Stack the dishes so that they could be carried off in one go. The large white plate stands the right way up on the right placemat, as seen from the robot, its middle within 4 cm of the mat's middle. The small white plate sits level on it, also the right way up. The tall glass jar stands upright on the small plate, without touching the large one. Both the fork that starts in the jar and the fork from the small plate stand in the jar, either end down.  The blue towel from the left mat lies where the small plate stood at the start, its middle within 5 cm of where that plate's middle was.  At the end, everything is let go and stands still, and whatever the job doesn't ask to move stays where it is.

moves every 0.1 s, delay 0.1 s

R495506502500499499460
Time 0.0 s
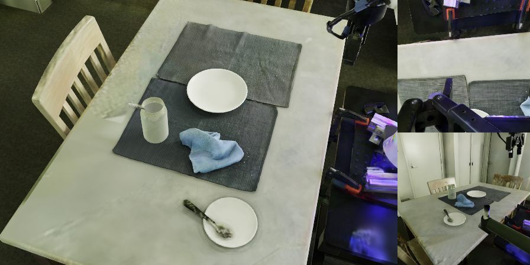C552 R591655433515598516458521412088e698588399

R490513504500498497460
R479526508501495494460
R470536511502492491460
R459551516504487487460
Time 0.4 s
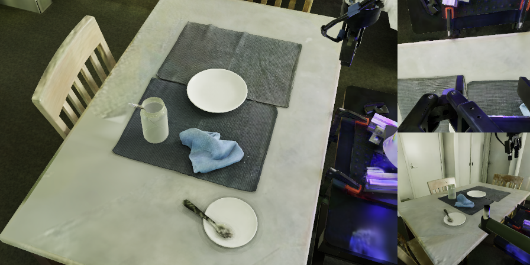C552 R588658433517597516459521411062e693584400

R451560520505483484469
R445566523506479483478
R440566524507477484488
R437565524508475488500
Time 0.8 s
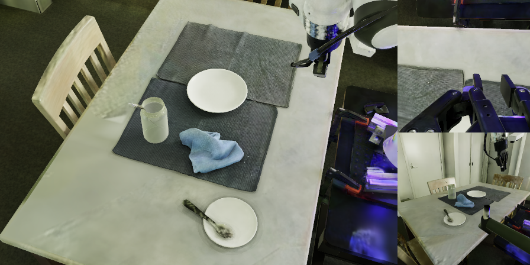C552 R576675438525594525477531408027e672574406

R436564523509473493500
R438563522512472499500
R440561521514472503500
R443560519517473508500
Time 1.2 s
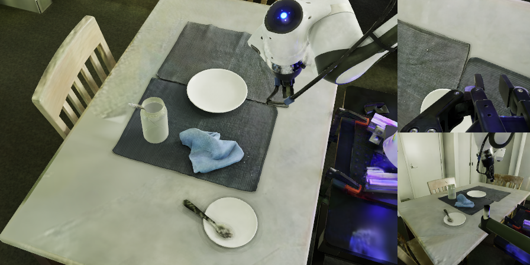C552 R559694445521588542505542409025e645570414

R445559517518473512500
R447558515518475515500
R462543509512483512500
R461545509512484513500
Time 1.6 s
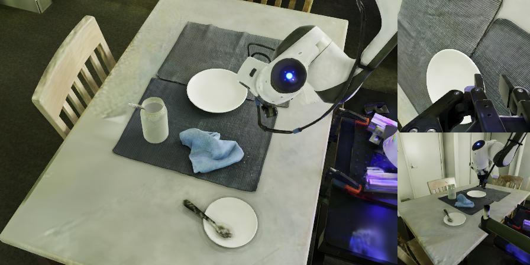C552 R544711451498578562524561424025e626573421

R461542511512485514500
R460544514514485515500
R468543513513489512500
R473539510511492511500
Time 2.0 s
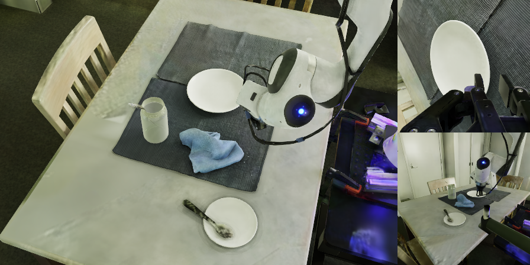C552 R535723454478568570527573438025e611579427

R479528506508495509500
R483519505506496507500
R488508504504497505500
R490501503503498504500
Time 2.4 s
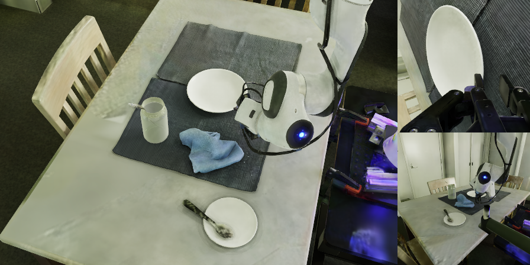C552 R531733456470561573526579444026e600587430

R493497503502499503500
R494495503502499503500
R495495502502499503500
R496495502502499503500
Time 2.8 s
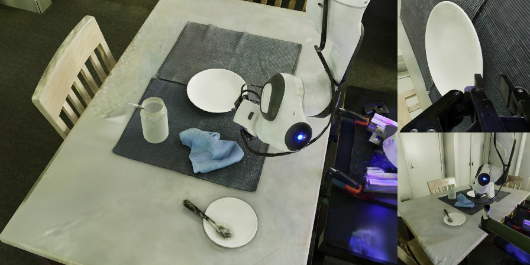C552 R530734457469560573526580445026e598588430

R497496501
R499497501
R500498501
hold
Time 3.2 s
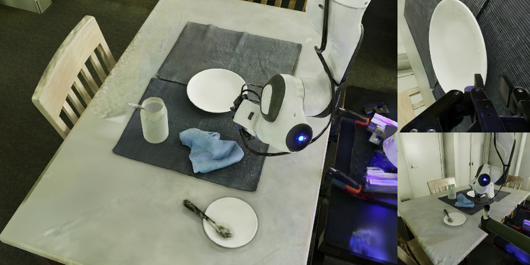C552 R529733457467559574524581447026e598588430

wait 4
R500503504
R498507507
R495514514
R493520519
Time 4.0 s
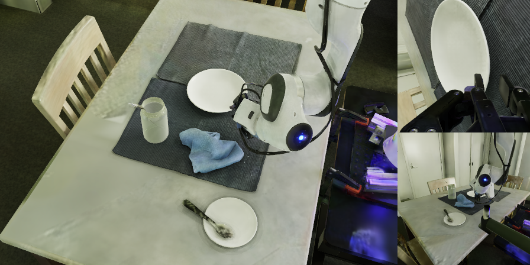C552 R528733458466558574524581447026e598589430

R490520521
R488519521
R489515517
R490512513497501499500
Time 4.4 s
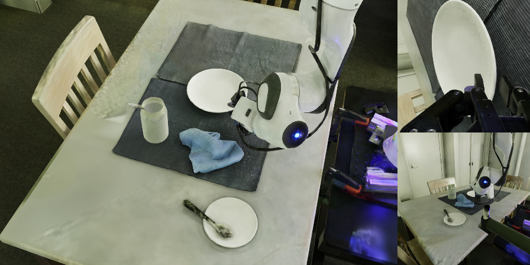C552 R527736464466557575524582449026e596591432

R493510508497501499500
R495509504497501499500
R496508502497500498500
R497508501497500498500
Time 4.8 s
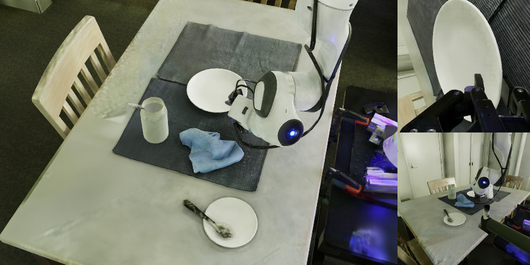C552 R525737466466556575523583449026e594592433

R498508501497500498500
R498508501497500498500
R498507502497500498500
R498505501
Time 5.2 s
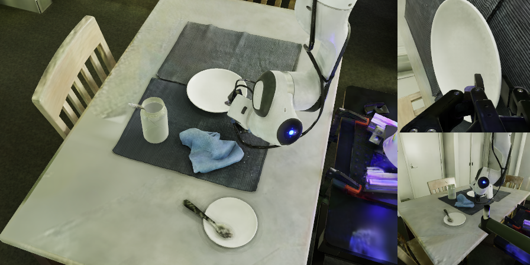C552 R525738467467558575523582447026e594593434

R499503500
hold
R500500497
R500499497
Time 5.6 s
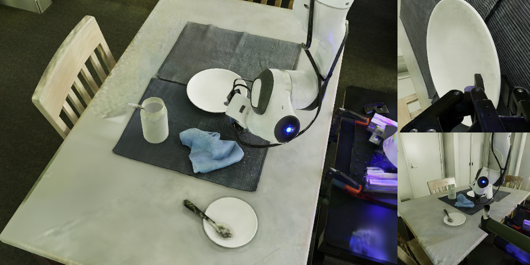C552 R525739467467559574524581446026e594594435

hold
hold
R501499501
R501499502
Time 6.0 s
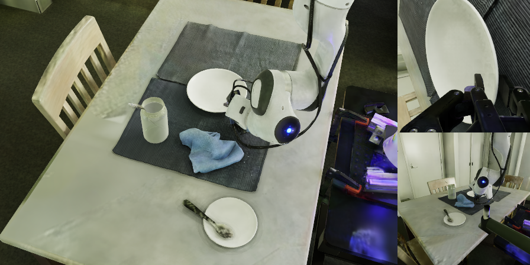C552 R524739466467559573525580446026e594594435

R501499501
hold
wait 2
R501498500501500500474
R501498500501500500474
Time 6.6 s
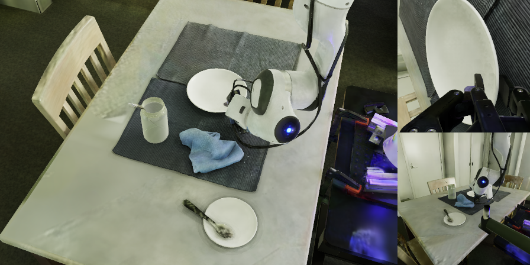C552 R524739467467559573525580446024e594594435

R501498500501500500477
R501498500501500500486
R501498501500500500494
R501498501500500500494
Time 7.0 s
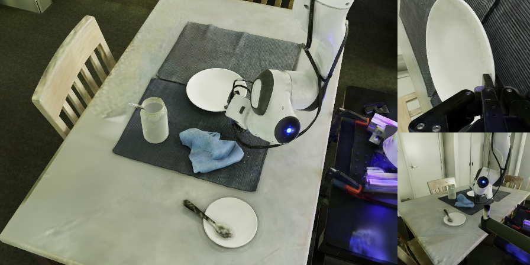C552 R524739467467559574525581446006e594593435

R501493501500500500494
R501488501
R501477501
R501466501500501500494
R504459513500505500494
R507454526499509501494
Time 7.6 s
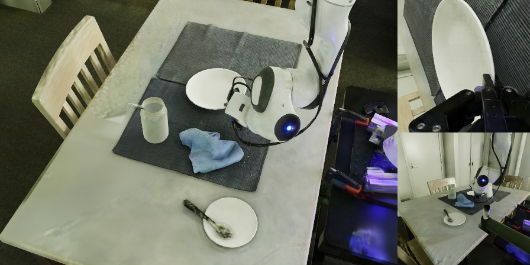C552 R524736467467559574525581447006e596591435

R511460546499514501494
R514468561499518501495
R515479570499521501495
R512488572499522501495
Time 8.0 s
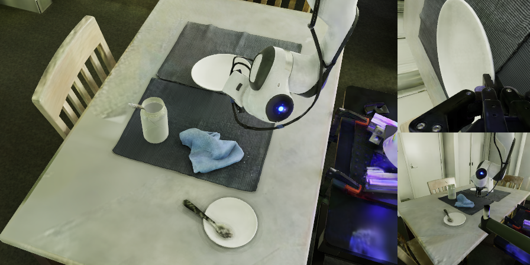C552 R527727480478558578517581444006e602587436

R507497567499520501495
R503505560499518501495
R499518545499514501495
R496529532499511501495
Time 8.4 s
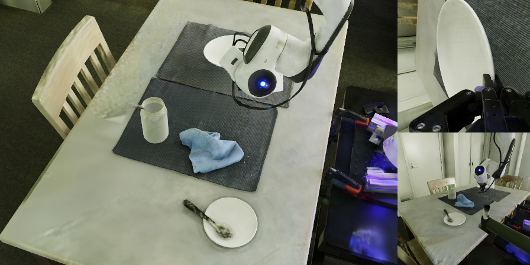C552 R533725500494558581505581442006e602589441

R493533518499507501495
R492532509499505501495
R491526505500504502495
R492519505501503503495
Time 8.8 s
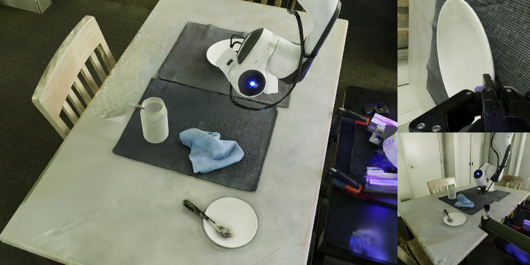C552 R534734505500560580504580440006e597595446

R492513504501502503494
R494512503501502503494
R494510502501502503494
R495508502501501503494
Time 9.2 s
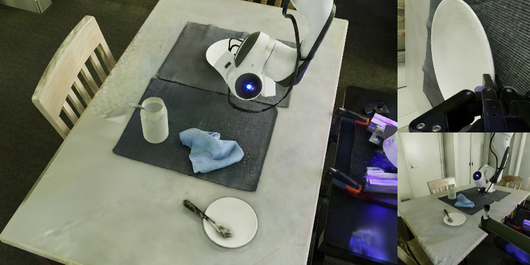C552 R533737506500560580503580440006e595597447

R495507502
R495506502
R495506502
R495506502
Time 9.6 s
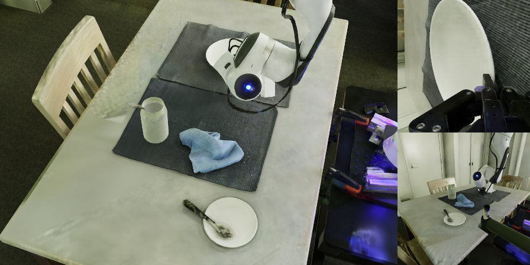C552 R533738506501560580502580440006e594598447

R496504502
R497502501
R498501500
hold
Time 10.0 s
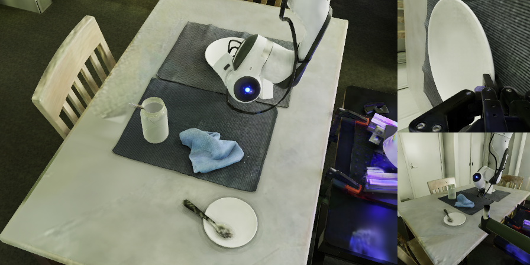C552 R532739507500559581500581441006e593599447

hold
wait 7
R500500499499500500520
R500500499499500500520
R500500499500500500520
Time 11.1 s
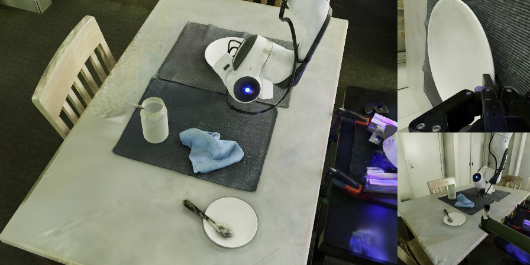C552 R532739506500559581500581441010e593599447

R501498501501501499511
R501494494
R501491485
R500482470499502500500
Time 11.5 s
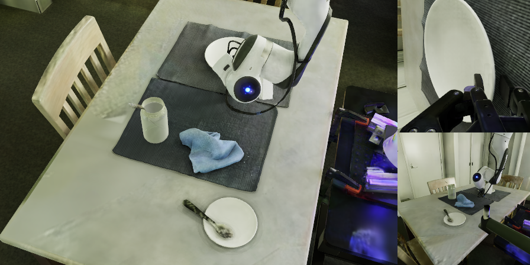C552 R531739505499560580500580440026e593599447

R501472458497503500500
R498461441493506501500
R496452430489508501500
R492451422485510501500
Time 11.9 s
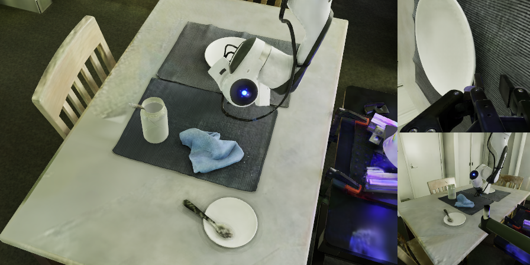C552 R527736493499565576497576435026e594596443

R491455420482511501500
R490463421479513501500
R489471422477514500500
R485478423476515500500
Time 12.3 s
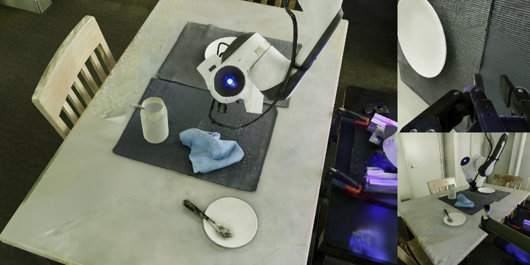C552 R520725468504578563486563423026e600588436

R482483423475515499500
R480487423475516498500
R480489423475517497500
R479494421475517495500
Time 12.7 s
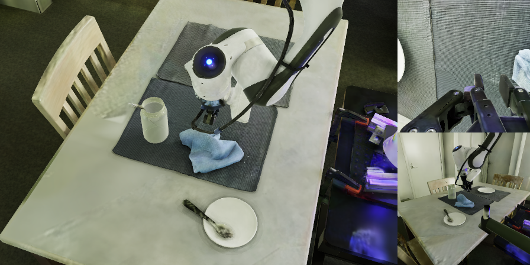C552 R513719444509591540471541414026e601587433

R478498419474517494500
R476503417474517492500
R475505416474517491500
R474509413475516490500
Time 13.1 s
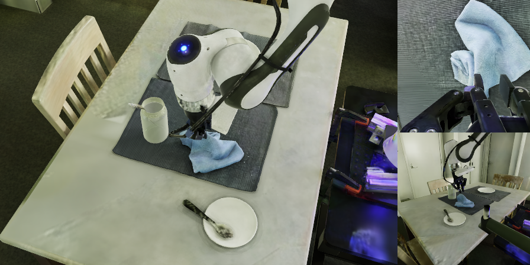C552 R506717421515598515457521412026e596591433

R473511411477516490500
R476515417480515490500
R479518423483513491500
R485521439487510491500
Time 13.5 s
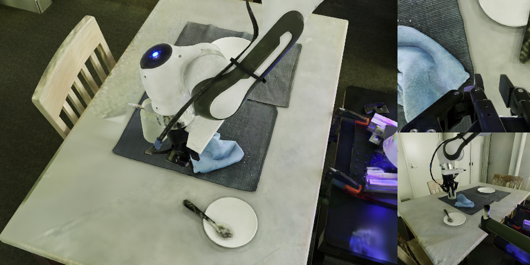C552 R498720397521598493446505416026e587601432

R490523452489509492500
R495519468492507493500
R499515479493506494500
R501507487495504495500
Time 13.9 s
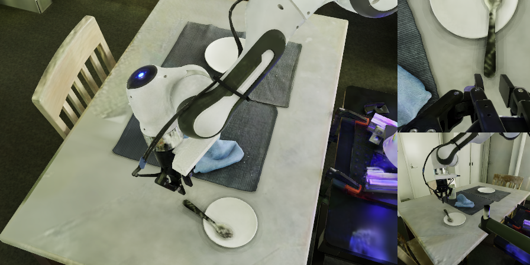C552 R494728385524596483441501419026e580610431

R503501490496503496500
R504497491497503496500
R505496491497503496500
R505496491497502496500
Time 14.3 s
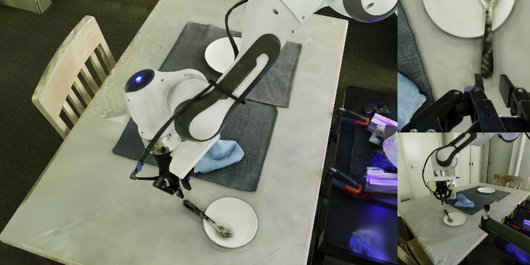C552 R493730384524595482440500420026e579612431

R506496491497502496500
R505497493498502497500
R504498495
R502499498
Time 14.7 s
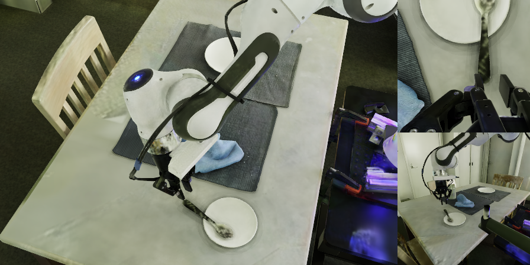C552 R494729382526594479439500421026e579613431

hold
hold
hold
hold
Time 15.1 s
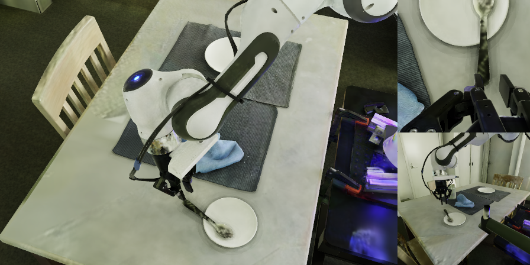C552 R494729382527594479438500421026e579613430

R502506499500500500512
R503512498500499500512
R505523497500499500510
R506531496
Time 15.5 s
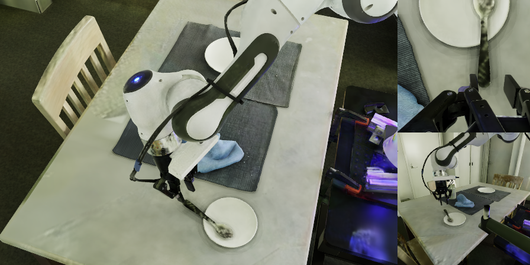C552 R495730381528594479438500421038e578613431

R503534497
R500533500
R498527502502499503500
R496521504502499503500
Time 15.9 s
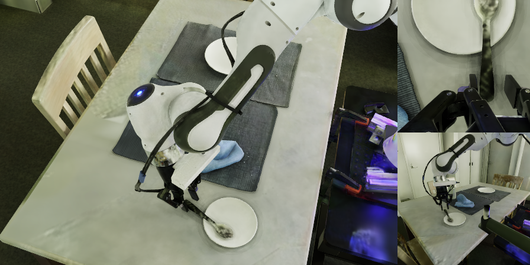C552 R497738379530593477438500422038e576617430

R495513505502498504500
R494507505502498504500
R494504506503498504500
R494503506503498504500
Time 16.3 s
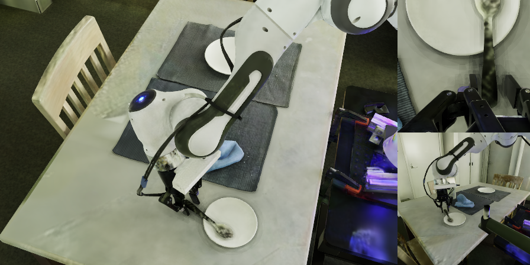C552 R498742379530592477438500422038e575619430

R494504506503498504500
R495504506503498504500
R496503506502498503500
R499502504502498502500
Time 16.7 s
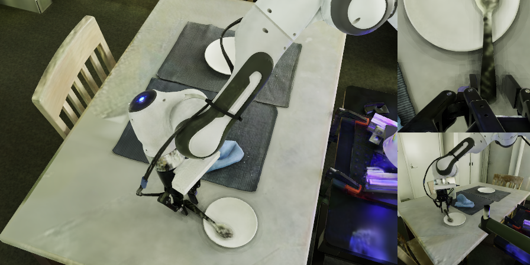C552 R496742380528593478438500422038e575619430

R500500503
R501500502
R502499501
R502499501
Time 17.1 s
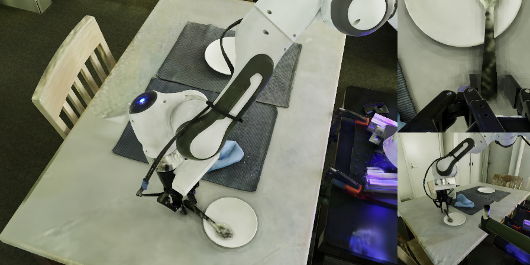C552 R496743380527594479439500421038e575619429

R502498501
R502498501
R502498501
R502498501
R502498501
R501499501
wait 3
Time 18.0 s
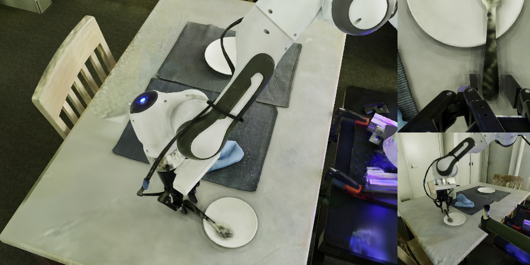C552 R496743381527594480439501421038e575619429

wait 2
R500500499499500500462
R500500499499500500462
R500500499499500500464
R500499499499501500474
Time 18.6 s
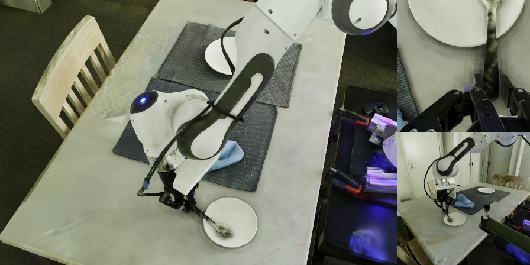C552 R496743381527594480440500420021e576619429

R500499499499501500483
R500499499499501499483
R501492499499501499483
R501486499
R500470501501501501490
R500456503503501503490
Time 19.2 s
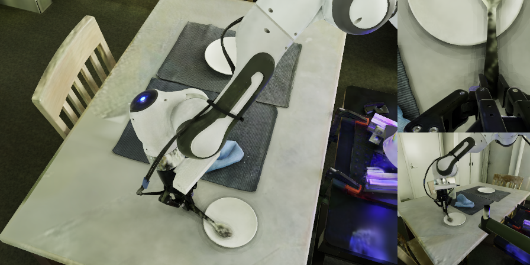C552 R495742381526594480439500420017e576617429

R496441516508501508490
R493432527512502512490
R489431539517503517490
R487435549521503521490
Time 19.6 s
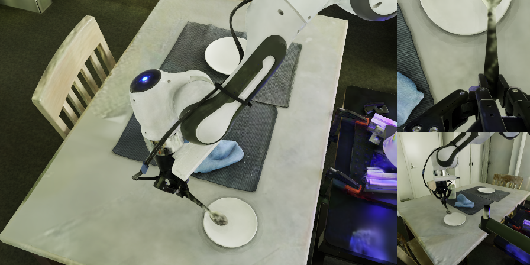C552 R491726385517597485440499420017e582607428

R487441552524504524490
R488446552525504525490
R488448549525504526490
R487449546524503527490
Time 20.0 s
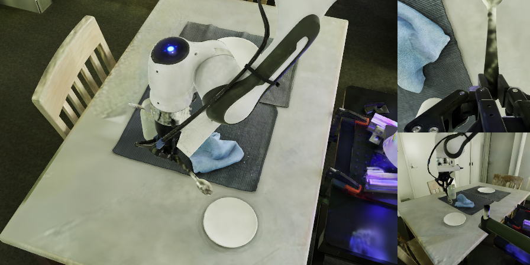C552 R485709401493600507438501421017e593592425

R485448545524503527490
R484448544523503528490
R482448544522503528490
R480448543521503528490
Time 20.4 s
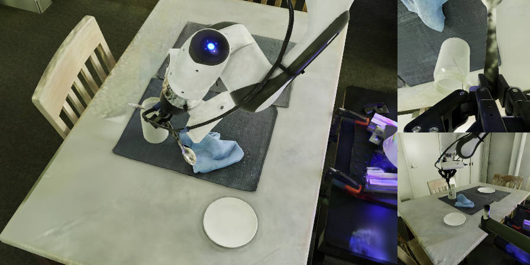C552 R479694417467589531436504423017e603584422

R478448544520502527490
R476447545520502527490
R475452542517501523490
R475457539514501521490
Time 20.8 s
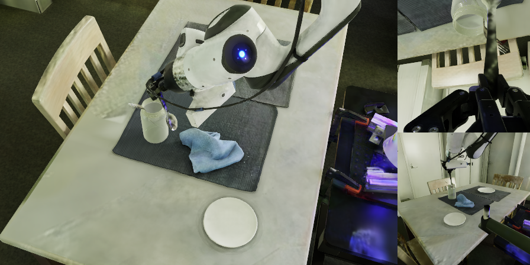C552 R473679433447569550434503425017e609580420

R476470532510500516490
R477481526508500513490
R479492513506500510490
R480500503504499508490
